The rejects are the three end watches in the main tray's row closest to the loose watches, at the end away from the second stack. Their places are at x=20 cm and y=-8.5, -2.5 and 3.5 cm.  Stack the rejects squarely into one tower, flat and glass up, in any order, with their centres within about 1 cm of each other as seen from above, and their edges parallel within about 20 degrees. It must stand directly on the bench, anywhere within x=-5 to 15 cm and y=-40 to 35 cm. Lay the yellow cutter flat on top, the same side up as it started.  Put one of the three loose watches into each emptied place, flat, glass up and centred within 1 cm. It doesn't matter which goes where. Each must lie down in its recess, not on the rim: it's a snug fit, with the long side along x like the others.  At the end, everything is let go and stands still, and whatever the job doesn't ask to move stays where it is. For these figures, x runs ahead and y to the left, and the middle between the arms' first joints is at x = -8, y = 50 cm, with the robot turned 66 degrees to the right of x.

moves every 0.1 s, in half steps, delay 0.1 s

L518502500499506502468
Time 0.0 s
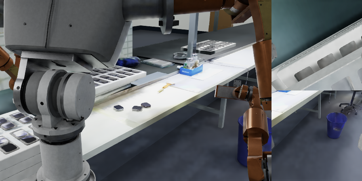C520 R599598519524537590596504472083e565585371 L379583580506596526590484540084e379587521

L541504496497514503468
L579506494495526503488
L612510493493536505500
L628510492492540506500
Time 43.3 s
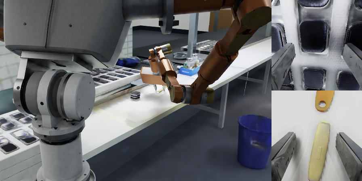C520 R530620597520578559594501467037e537581475 L456590576506600507438509422047e372544565

hold
hold
R500500500500500500470
R500500500500500500470
R501484493500494500490
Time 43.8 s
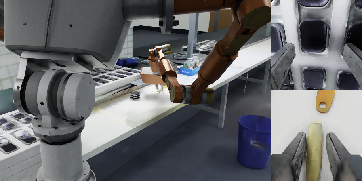C520 R530620597520578559594501467014e538582474 L456590576506600507438509422047e372544565

R505470488497488500495e521508494
R482444471499476502495
R464428456500468500494
R441446433500464500490
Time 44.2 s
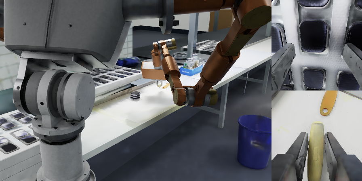C520 R526609591510579561599500484014e539584471 L456590576506600507438509422047e372544565

R425470416500462500490
R420476409500462500490
R420476409500460500490e515524455
R426480420500464500490e517518465
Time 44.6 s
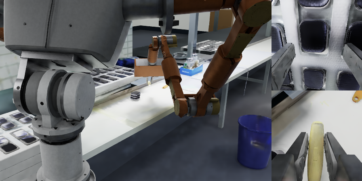C520 R508602573491579561599500514014e539589462 L456590576506600507438509422047e372544565

R434484430500470500490
R454492452500484500490
R471502472
R485504487
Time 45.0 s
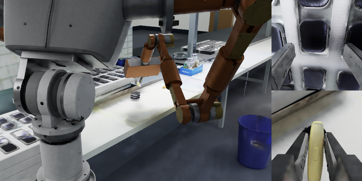C520 R498600562483579559596500528014e541591456 L456590576506600507438509422047e372544565

R497502497e509502502
Re512500505
hold
hold
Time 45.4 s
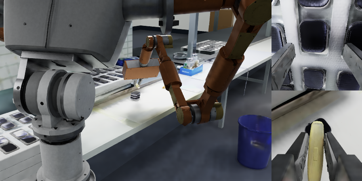C520 R498601561483579559596500528014e541591456 L456590576506600507438509422047e372544565

R496514517
R493530536
R491546547
R490554552
